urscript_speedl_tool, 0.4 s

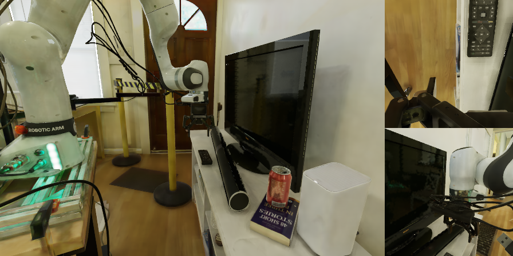R 29 281 855, 0 100 -6, 100 0 9, 88. Camera 433, 0 27 96, 100 0 0

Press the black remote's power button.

halt
